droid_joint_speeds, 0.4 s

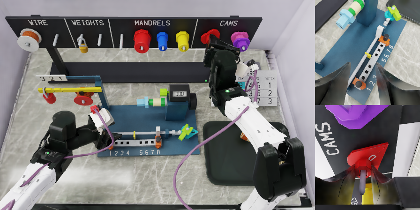R joints 14 103 77 16 28 98, 560 -214 290, 96 -23 -16, -14 8 -99, 30. L joints -16 66 36 4 39 17, 290 117 170, 48 -80 -35, -86 -51 0, 50. Camera -24 5 951, 46 -3 -89, -2 -100 3

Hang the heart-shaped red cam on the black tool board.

[0.00, 0.00, 0.00, 0.00, -0.01, 0.00, 0.20, 0.00, 0.00, 0.00, 0.00, 0.00, 0.00, 0.42]
